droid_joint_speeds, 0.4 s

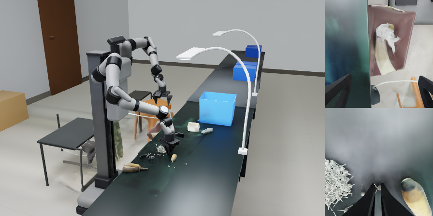R joints -39 46 -55 -93 -4 54 -54, 447 -253 12, 0 1 -100, 91 -42 0, 7. L joints -81 77 -104 -138 9 48 -42, 238 202 146, -1 0 -100, -100 0 1, 89. Camera 909 -1657 833, -32 88 -34, 94 34 0

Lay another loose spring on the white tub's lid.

[-0.23, 0.16, -0.11, -0.31, 0.02, 0.03, -0.14, 1.00, 0.00, 0.00, 0.00, 0.00, 0.00, 0.00, 0.00, 0.01]
